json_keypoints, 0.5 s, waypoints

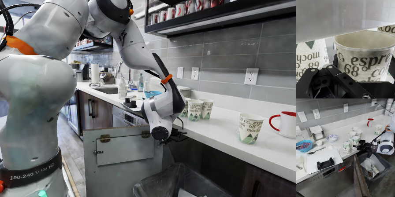R 642 140 60, 77 63 3, -63 77 0, 75. Camera 4 -441 297, 63 75 -21, 77 -64 3
{"arm": {"points": [549.5, 64.5, 56.6, 672.5, 103.5, 60.0, 612.3, 177.2, 60.2]}}

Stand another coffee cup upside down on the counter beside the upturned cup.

{"arm": {"points": [549.4, 61.5, 42.1, 672.5, 100.3, 46.1, 612.3, 174.2, 45.4]}}
